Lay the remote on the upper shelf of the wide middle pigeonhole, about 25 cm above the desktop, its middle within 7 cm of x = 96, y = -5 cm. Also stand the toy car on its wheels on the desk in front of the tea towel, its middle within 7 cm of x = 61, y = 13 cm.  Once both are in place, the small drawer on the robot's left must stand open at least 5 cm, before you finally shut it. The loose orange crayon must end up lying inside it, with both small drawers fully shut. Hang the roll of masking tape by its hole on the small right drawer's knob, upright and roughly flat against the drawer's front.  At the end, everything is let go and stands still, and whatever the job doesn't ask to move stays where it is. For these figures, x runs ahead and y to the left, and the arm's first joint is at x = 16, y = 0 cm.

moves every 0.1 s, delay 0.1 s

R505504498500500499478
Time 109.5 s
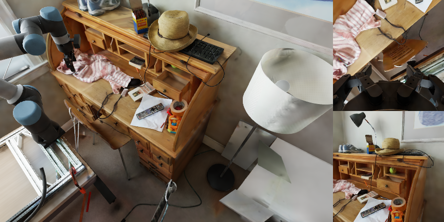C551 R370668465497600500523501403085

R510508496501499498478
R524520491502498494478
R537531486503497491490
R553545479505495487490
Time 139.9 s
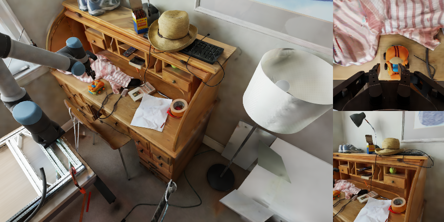C551 R365724509501599515578509438045

R481458595548515499500
R479458598550516500500
R478458599551516500500
R477458598551516500500
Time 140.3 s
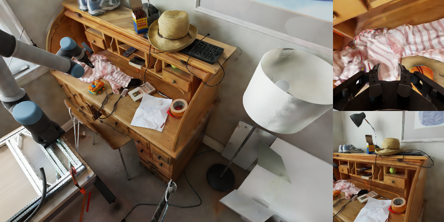C551 R361714532506586551570533436044

R476458597551516500500
R478461590547515500500
R480464582543513500500
R484472564534510501500
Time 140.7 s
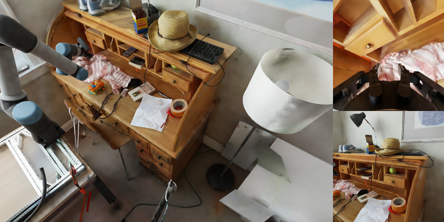C551 R356705555516558580562557446044

R487478549526508501500
R491486532517505501500
R495491519510503500500
R497495511505501500500
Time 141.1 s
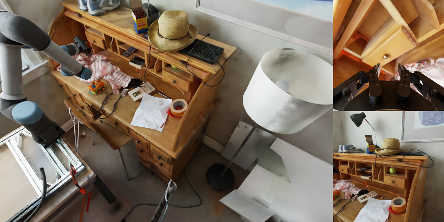C551 R353699568521538590557569457044

R499497506
R500498503
R500499502
R500499502
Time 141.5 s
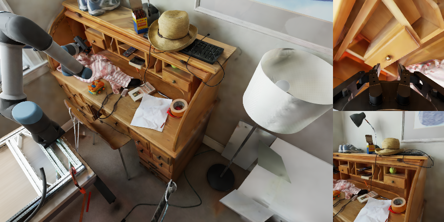C551 R352698570522536591557571458044

hold
hold
hold
hold
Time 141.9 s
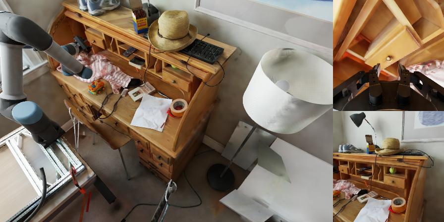C551 R352698570522535591557571459044

hold
R502503504
R503504509
R506509521
R508512531
R508514535
R508514535
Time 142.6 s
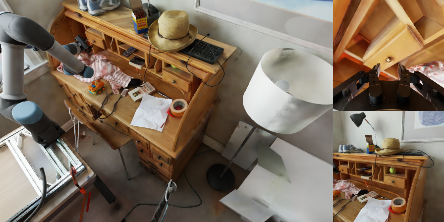C551 R353700575522535591557571459044

R507512530
R506510525
R505507517
R503505510
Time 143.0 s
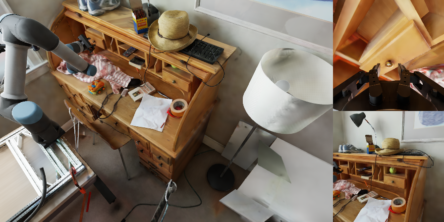C551 R355702582522535591557571459044

R502503505
R501502502
R500501501500501500460
R500501501500501500460
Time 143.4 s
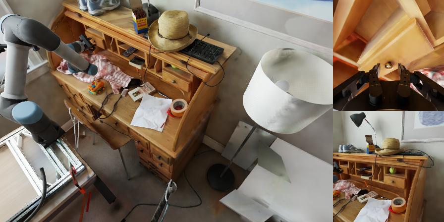C551 R356703584522535591557571459044

R500501500500500500460
hold
R500500500500500500469
R500499498500500500478
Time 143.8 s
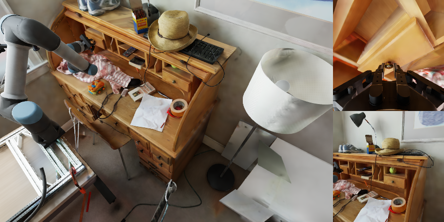C551 R355703584522535591557571458022

R500499498500500500478
R500499498500500500478
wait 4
R498499495
R495500492
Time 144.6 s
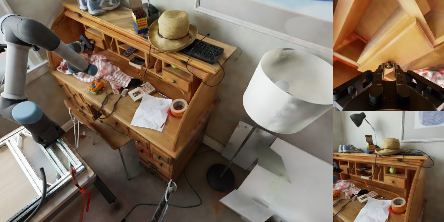C551 R355703584522535591557571458022

R488500483
R481500474
R475500466
R470500460
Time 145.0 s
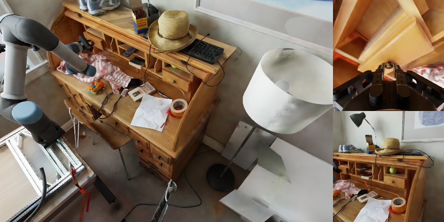C551 R353703580522535591557571459022

R468501458
R468501457
R473501464
R478501471
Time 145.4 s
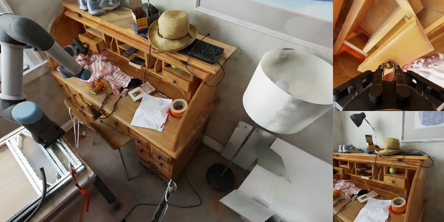C551 R345703570522535591557571459022

R485501481500500500521
R491501489500500500521
R495501494500500500521
R497501497500500500521
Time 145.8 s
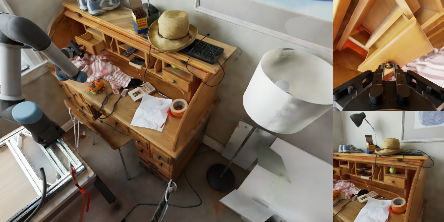C551 R341703565522535591557571459024

R498501499500500500516
hold
hold
hold
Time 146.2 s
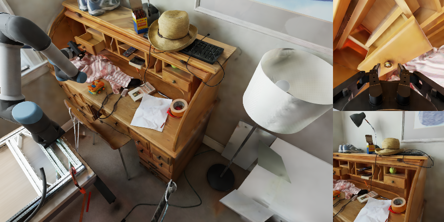C551 R341704564522535591557571459043

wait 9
R499498494
R497496488
R499492475499498499480
R501487463498497498480
R513487453496492495480
R525488447494488492490
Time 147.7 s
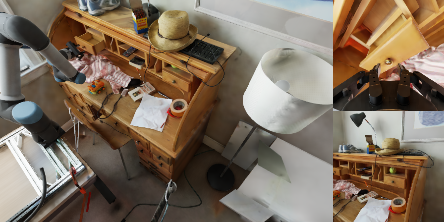C551 R340703560521536591558570459037

R541489438491481488493
R554491429488476485500
R563493422486470482500
R569494417484467480500
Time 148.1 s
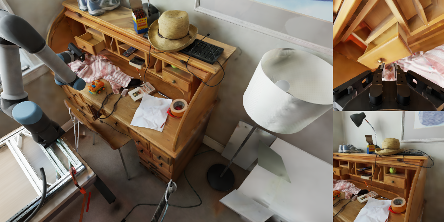C551 R348701546511542590570561463023

R568497420483464479500
R553498437488471484500
R551500441487470483500
R538500454491476487500
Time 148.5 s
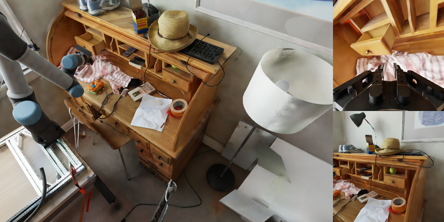C551 R363700529495553584587544477023

R540503455489473485500
R543505454487469482500
R547508453484464479500
R549509450482460477500
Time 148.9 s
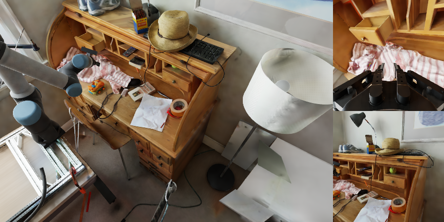C551 R373702518484563576595531495023

R550510449480458476500
R550510449479457475500
R550510449479456475500
R551510449479456475500
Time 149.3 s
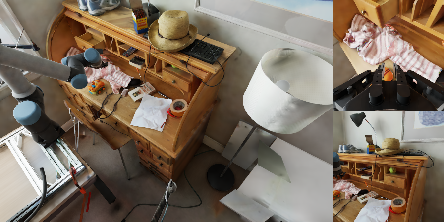C551 R385705507475578557596512524023

R552511449479456475500
R553512449479456475500
R555512448479456475500
R556513448479456475500
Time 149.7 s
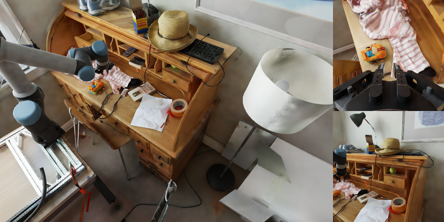C551 R397708496477592533582500557023

R559513445480456474500
R562514444482455474500
R567515440486454475500
R571515437489453475500
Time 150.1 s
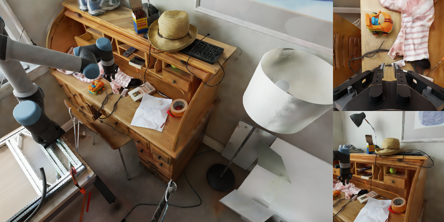C551 R411711483490599511555496584023

R573516435494452477500
R574517433497451478500
R573518433500450480500
R572518433502449481500
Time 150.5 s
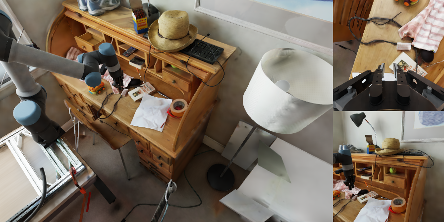C551 R429715469507600505516493598023

R572519433503449481500
R571519433503449482500
R571519433504449481500
R571518433504449482500
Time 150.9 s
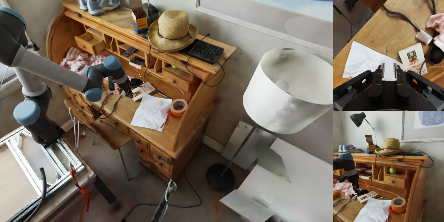C551 R447719455519597514472492596023

R573520432504451483500
R576520430504453483500
R579522429503459486500
R582524429503464489500
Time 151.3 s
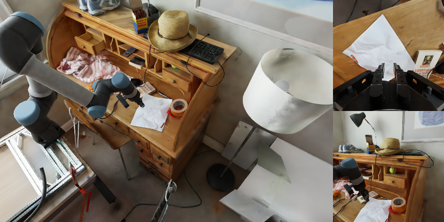C551 R464724440524593527434495575023

R578525433502472492500
R573525438501478495500
R558521450501485497500
R545517460501490499500
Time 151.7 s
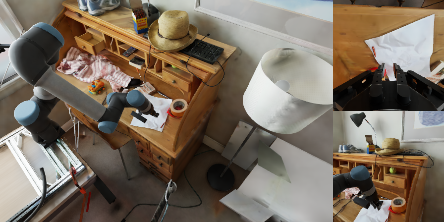C551 R483730425523591535417499555023

R529511473500494500500
R517507482500497500500
R509504488
R504502492
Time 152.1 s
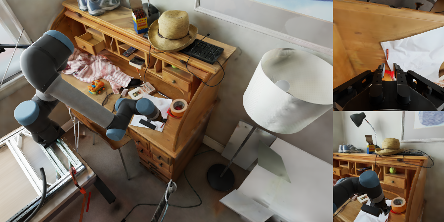C551 R492733419521591536413500549023

R502501493
R501500494
R500500495
R500500496
